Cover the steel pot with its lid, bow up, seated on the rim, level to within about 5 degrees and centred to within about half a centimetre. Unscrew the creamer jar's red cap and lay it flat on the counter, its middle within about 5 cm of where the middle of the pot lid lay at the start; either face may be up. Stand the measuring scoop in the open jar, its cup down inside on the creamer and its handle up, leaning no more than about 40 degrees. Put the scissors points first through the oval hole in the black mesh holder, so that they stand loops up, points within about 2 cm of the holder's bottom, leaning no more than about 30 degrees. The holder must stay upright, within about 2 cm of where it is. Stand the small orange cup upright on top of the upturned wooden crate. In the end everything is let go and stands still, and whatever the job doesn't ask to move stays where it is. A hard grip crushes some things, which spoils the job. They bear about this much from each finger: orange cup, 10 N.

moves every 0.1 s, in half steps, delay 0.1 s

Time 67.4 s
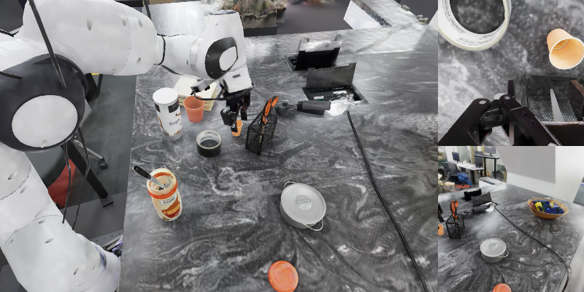C551 R518654397517598486553503585060e433552319

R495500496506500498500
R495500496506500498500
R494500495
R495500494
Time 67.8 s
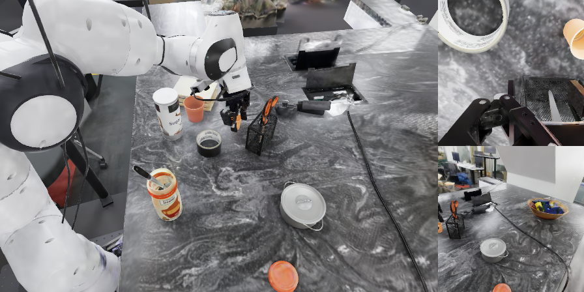C551 R518655398517598488553501585060e433552319

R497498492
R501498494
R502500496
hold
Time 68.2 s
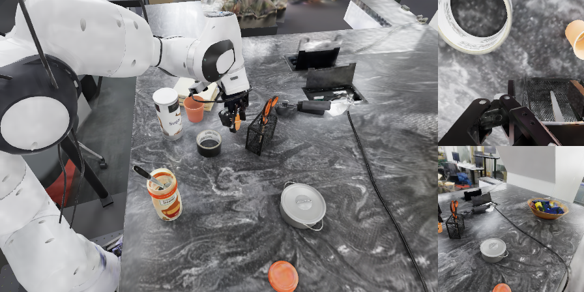C551 R517654397517598489553500585060e432551317

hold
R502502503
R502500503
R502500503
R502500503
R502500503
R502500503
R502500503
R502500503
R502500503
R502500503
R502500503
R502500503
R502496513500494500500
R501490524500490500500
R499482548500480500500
